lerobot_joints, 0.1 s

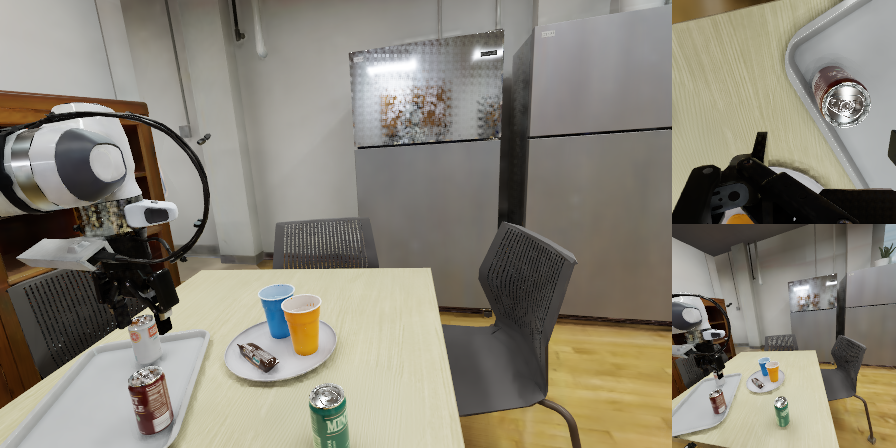R joints 4 -7 18 -154 -1 147 24, 388 142 208, 2 -3 -100, 8 100 -3, 86. Camera -16 -327 485, 93 30 -24, 28 -96 -8
{"j1.pos": 3.6, "j2.pos": -7.4, "j3.pos": 17.6, "j4.pos": -153.8, "j5.pos": -0.6, "j6.pos": 146.7, "j7.pos": 24.4, "grip.pos": 99}

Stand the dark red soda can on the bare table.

{"j1.pos": 4.0, "j2.pos": -1.8, "j3.pos": 18.7, "j4.pos": -152.1, "j5.pos": -1.2, "j6.pos": 150.5, "j7.pos": 27.1, "grip.pos": 99}
